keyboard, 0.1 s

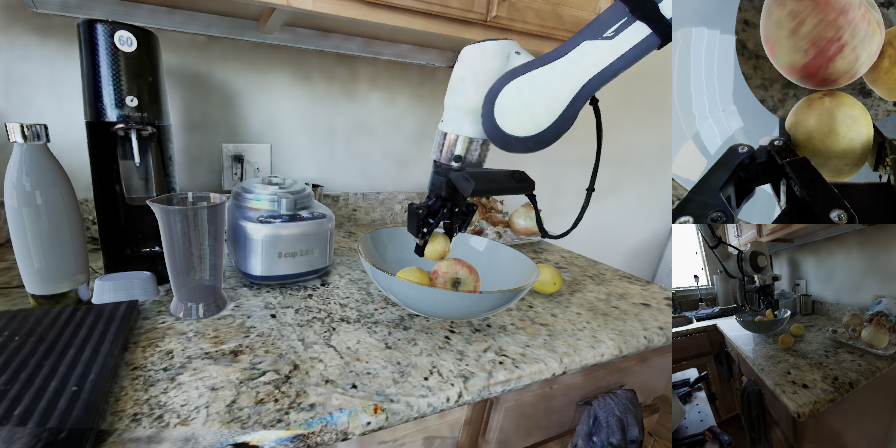R 195 223 581, -6 99 14, -91 0 -41, 52. Camera 307, 2 30 95, 100 -6 0

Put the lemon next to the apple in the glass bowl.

> f5 w1 x40
